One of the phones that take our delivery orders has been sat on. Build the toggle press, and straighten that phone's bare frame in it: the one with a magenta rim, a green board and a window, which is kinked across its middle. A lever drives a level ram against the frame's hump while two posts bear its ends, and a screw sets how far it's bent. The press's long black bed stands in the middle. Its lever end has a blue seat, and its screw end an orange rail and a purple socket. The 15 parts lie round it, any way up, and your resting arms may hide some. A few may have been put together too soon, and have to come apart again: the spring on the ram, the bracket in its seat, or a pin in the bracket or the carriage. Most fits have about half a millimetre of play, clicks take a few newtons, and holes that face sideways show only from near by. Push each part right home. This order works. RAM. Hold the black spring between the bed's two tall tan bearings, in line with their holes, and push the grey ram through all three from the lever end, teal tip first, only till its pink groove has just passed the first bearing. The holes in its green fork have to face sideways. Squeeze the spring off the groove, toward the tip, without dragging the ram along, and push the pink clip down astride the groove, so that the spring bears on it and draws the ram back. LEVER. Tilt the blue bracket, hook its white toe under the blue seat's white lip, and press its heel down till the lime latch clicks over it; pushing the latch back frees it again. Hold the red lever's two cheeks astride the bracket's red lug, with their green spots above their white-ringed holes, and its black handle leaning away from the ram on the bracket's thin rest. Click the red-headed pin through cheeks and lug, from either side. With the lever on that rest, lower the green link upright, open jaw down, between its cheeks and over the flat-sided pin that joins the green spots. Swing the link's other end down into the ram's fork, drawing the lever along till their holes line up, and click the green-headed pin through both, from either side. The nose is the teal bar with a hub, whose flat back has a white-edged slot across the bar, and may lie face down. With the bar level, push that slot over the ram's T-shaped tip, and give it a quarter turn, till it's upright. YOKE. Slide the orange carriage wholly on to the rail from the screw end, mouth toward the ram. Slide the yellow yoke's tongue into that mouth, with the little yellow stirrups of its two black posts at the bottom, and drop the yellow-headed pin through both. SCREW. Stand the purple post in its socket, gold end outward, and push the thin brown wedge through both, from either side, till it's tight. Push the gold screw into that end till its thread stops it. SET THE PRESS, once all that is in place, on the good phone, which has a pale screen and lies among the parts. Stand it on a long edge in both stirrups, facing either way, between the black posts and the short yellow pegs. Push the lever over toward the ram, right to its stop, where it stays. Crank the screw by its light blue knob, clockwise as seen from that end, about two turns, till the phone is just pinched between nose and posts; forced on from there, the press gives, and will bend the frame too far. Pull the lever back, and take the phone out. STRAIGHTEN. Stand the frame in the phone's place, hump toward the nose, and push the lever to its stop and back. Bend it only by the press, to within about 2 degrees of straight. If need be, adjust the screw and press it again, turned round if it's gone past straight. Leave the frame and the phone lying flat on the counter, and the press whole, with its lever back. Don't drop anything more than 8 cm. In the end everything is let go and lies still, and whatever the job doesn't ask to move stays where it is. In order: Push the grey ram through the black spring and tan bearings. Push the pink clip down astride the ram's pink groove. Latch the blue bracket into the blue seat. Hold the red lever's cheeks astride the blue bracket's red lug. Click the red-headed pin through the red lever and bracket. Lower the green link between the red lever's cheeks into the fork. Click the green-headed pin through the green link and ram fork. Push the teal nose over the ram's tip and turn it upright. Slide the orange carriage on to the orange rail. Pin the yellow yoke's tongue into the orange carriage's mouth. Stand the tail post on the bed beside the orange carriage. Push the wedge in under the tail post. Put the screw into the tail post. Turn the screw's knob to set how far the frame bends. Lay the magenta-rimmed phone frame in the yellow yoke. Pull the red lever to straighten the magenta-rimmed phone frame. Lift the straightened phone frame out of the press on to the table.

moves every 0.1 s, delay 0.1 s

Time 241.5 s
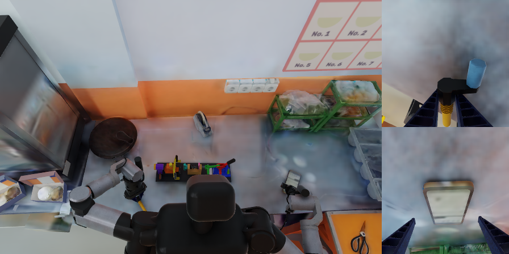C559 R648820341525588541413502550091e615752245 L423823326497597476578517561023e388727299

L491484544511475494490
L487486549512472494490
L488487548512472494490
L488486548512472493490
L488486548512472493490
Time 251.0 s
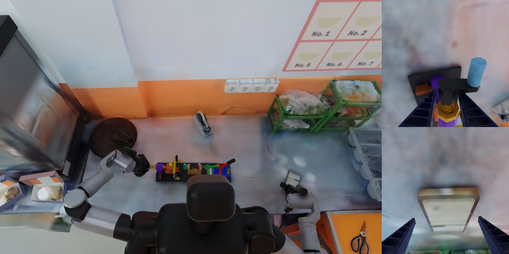C559 R650826345525588541413502550091e616755248 L435809371523594527501472596033e387723297

R502506502
R502506502
R501506502
R501507503
R501506502
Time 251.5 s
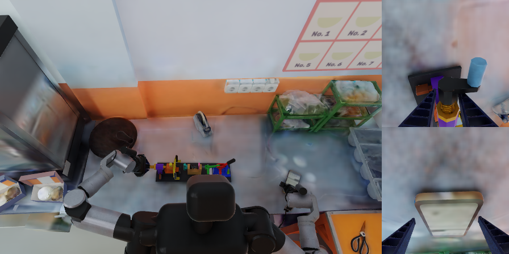C559 R651829346525588541413502550091e616757250 L435809371523594527501472596033e387723297

R501505502
R502505502
R501503501
hold
hold
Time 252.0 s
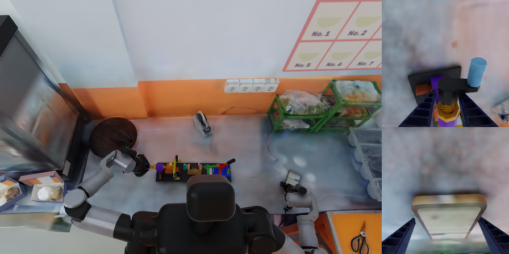C559 R652831347525588541413502550091e616758251 L435809371523594527501472596033e387723297

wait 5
R500501499500499500460
R500501499500499500460
R501501499500500500460
R501501499500501500460
R501501499500501500460
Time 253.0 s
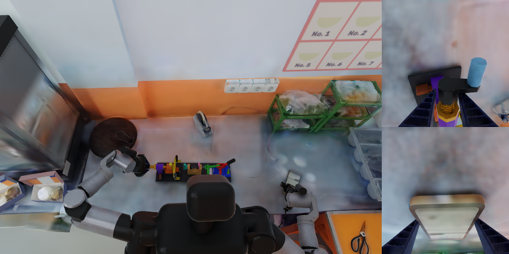C559 R651831347525587542413502549078e616758251 L435809371523594527501472596033e387723297

hold
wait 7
R499495499 L498493498
R499488499 L496486496
R494474503501498503490 L497481496
R490462509503496506490 L498480495
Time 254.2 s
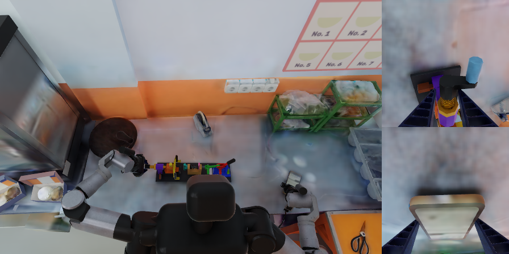C559 R650828346524588540413500550078e616756250 L434805369522594527500473596033e387721295

R478453515504492513490 L499483497
R467449518505489519490 L500487498
R465447520507490519490e507492508 L501493499
R463451518507492520490e504501510 L502497500
R460451520508492520490 L503499500
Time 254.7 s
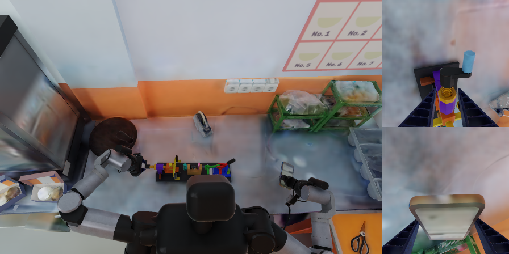C559 R634806353489587548411470535078e621748252 L432800368522594527501473596033e386716293

R460451519508492519490 L503499500
R457452518508493519490 L502499500
R456454518508494519490 L502499500
R453456516508495519490 L502499500
R451457515507495519490
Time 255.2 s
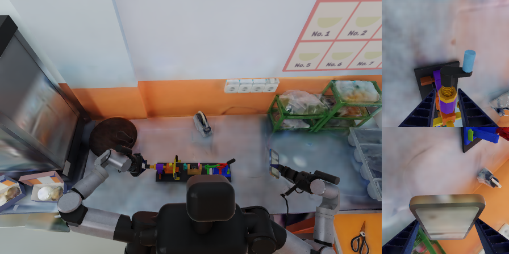C559 R613785360456572554424438520078e623749257 L432800368522594527501473596033e386716293

R448460513507495518490
R447463513507496517490
R444465511506496517490
R442467510505496516490
R440471508505497516490
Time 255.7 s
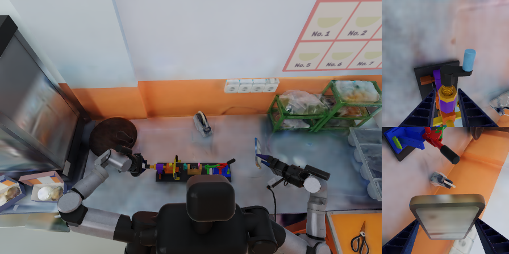C559 R584765368431544557450413507078e621757263 L433800368523594527501472596033e386716293

R439473506505497516490
R437478504504497515490
R436481503503497514490
R434487500502496513490
R434491499502497512490
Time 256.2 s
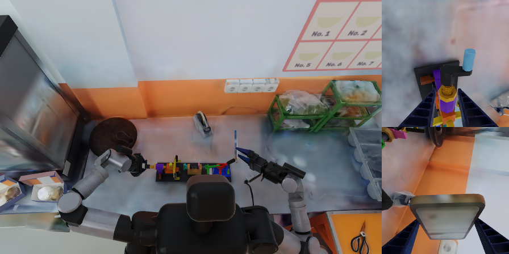C559 R553755372420521556476403501078e616766267 L433800368523594527501472596033e386716293

R436498496502497510490e492512511
R438502493502497509490e490512511
R440509491500497509490
R440512490500497509490
R441518489500498507490
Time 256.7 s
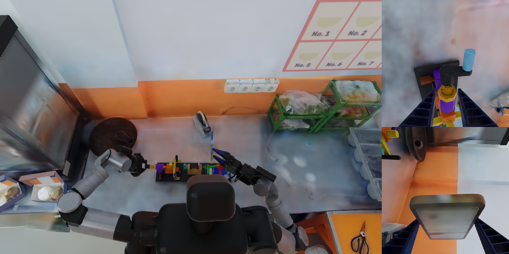C559 R522759371416507554492400500078e608775272 L433800368523594527501472596033e386716293

R442522488500498506490
R446526487500498506490e450529489
R450529487500499505490e452523486
R464526490499499504490
R475519493
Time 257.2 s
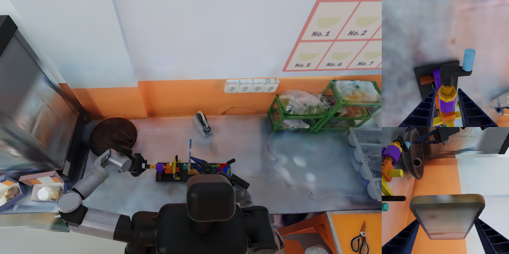C559 R494773366414499551501400500078e588787270 L433800368523594527501472596033e386716293

R481516496
R481516494
R481517494
R481516495499500502490
R485520497
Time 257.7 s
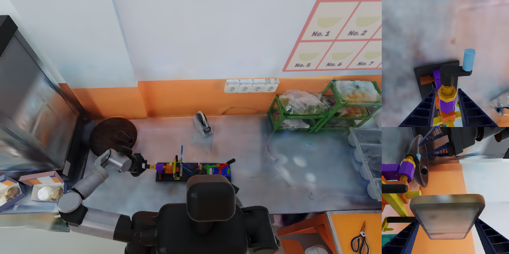C559 R483784363414499551502400500078e583789269 L433800368523594527501472596033e386716293

R490525498
R496527499
R500523501
R502516503
R503511504
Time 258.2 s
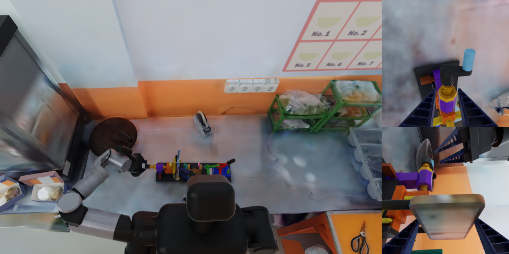C559 R479796361413498550503400500078e579790269 L433800368523594527501472596033e386716293

R502504503e500500501
R502500502e504500503
R501498502
R501498502
R501498502
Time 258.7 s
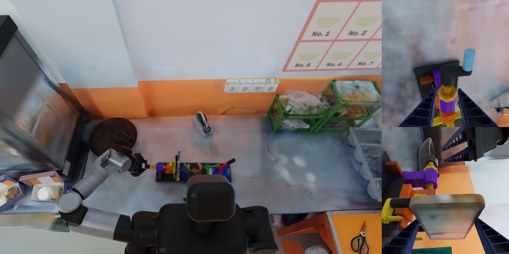C559 R479798361414498550503400501078e578790269 L433800368523594527501472596033e386716293

R501498502
R501498502
R501498501
R501498501
hold
hold
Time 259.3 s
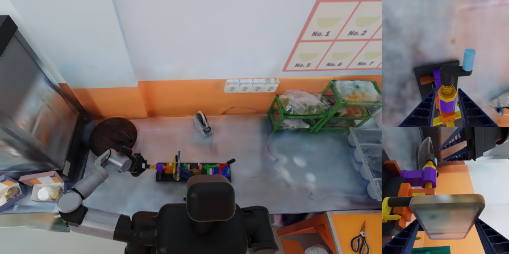C559 R479798362414498551503400500078e578790269 L433800368523594527501472596033e386716293

hold
R500502502
R500504504499500499490
R499505502
R497505500
R497504498
R499502499e503499502
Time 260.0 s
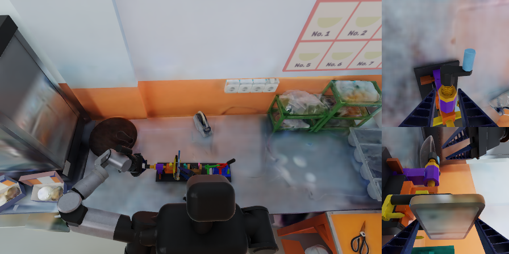C559 R479799363414499551502400501078e578791270 L433799368523594527501472596033e386716293

Re505499503
hold
R499501499
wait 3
R499503499
R498505499
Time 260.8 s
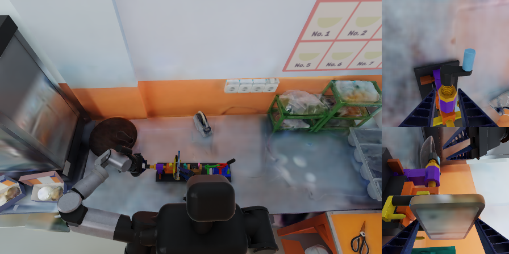C559 R479800363414499551502400501078e579790271 L433799368523594527501472596033e386716293

R498504500
R500504501
R500504500
R500505500
R500505500e502500503
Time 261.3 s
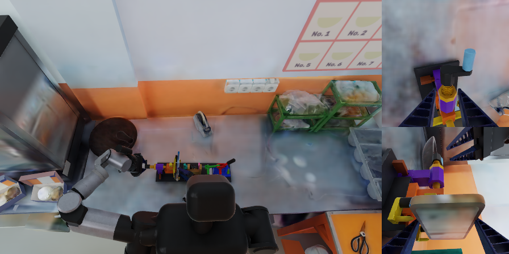C559 R478802363414499551502400501078e576791270 L433799368523594527501472596033e386716293

R501506501e503500503
R500508500
R499504499
R500504500
R500505500
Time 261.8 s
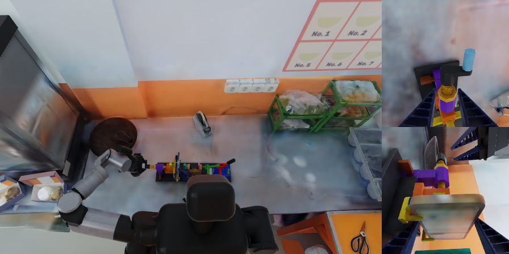C559 R478805363414499551502400501078e576791270 L433799368523594527501472596033e386716293

R501504500e503500503
R501503500e505500504
R500503500
hold
hold
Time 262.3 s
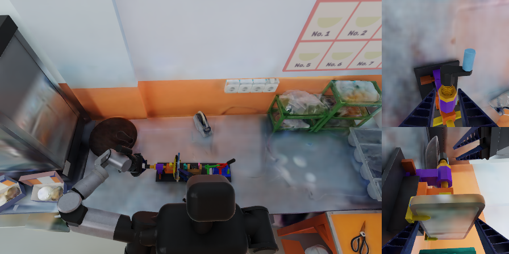C559 R478807363414499551502400501078e576791271 L433799368523594527501472596033e386716293

hold
hold
R500501500501500500514
R500501500501500500509
R500500500500500500507
hold
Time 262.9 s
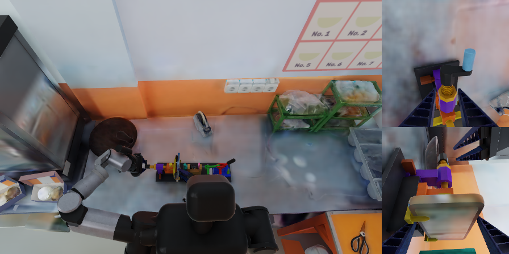C559 R478807363414498551502400501087e575791270 L433799368523594527501472596033e386716293

hold
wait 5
R507500496 L493498506
R514500492 L486497511
R524502487 L481495516499499500500
R529501483 L479495517498499499500
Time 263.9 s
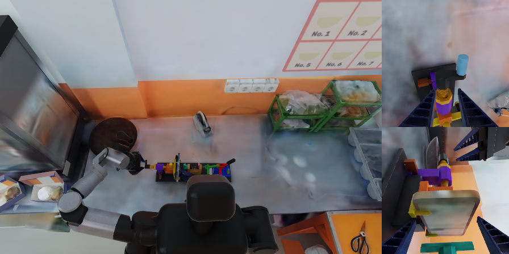C559 R482807360414498550502400500087e578790268 L429799371523594526501473596033e386717293

R533496480 L483495515
R535490479501500499500 L486497511
R542483477505497496500e540478481 L494499505
R548479475509494493500e546471484 L498500502
R555480478514491490460
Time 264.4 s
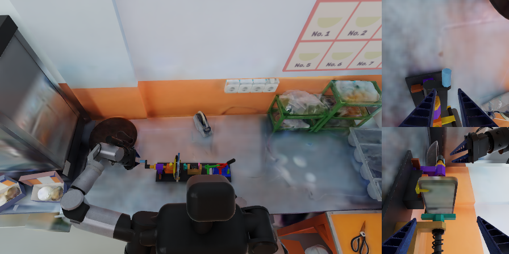C559 R500802348412499548498400495087e592782257 L423797376523594525500474597033e387719296

R559484483517489488460
R563490494521487486462
R563492501524486485481
R560495512524488486493
R554496516523488487500
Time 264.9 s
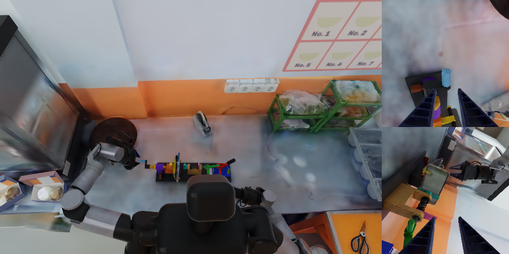C559 R530795342404508527481412457035e610769260 L423797376523594525500474597033e387720297

R549495522524488488500
R547493526525488489500
R542489530526488490500
R538487533527488491500
R529485532525489492500
